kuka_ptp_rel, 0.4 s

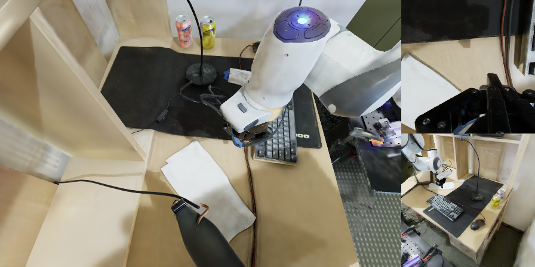R joints -1 34 22 -109 -20 143 -51, 607 224 88, 6 1 -100, -99 14 -6, 0. Camera 697 473 586, 5 -47 -88, -100 -8 -1

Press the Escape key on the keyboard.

PTP_REL {A1 1.36, A2 0.83, A3 -0.24, A4 -3.53, A5 -1.28, A6 2.53, A7 1.35}
